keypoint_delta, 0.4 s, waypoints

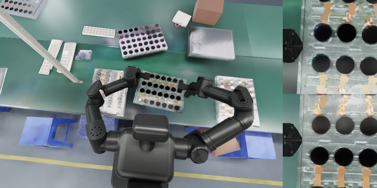R 401 1150 361, -2 100 0, 19 0 98, 0. L -29 1149 457, 2 100 -1, -17 0 -99, 0. Camera 1177, 1 95 31, 100 -1 0

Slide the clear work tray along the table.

R486495502493500504492500504 L511498494505499500506499499
